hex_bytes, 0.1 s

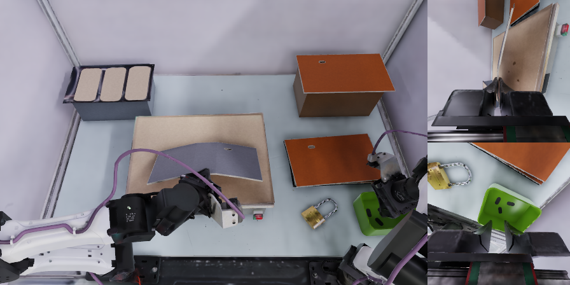R 466 850 318, -13 96 25, 89 0 45, 30. L -27 695 352, 61 39 69, 4 85 -52, 3. Camera 937, -1 84 54, 100 2 0

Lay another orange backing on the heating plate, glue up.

7FD8058038077FF80AA887F58428078087EA847FFF
